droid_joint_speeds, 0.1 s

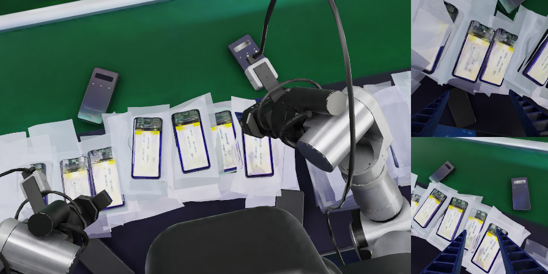R joints -20 -25 3 -135 -40 104 -74, 370 -146 225, 47 34 -81, 38 -91 -17, 50. L joints 2 34 -8 -148 30 109 32, 245 226 155, 31 -4 -95, 35 -92 16, 99. Camera 130 -8 1152, 21 -4 -98, -21 -98 0

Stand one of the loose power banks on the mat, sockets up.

[-0.16, -0.10, 0.21, 0.01, -0.28, 0.23, 0.30, 0.52, 0.15, 0.30, -0.42, 0.11, 0.22, 0.04, -0.96, 0.05]
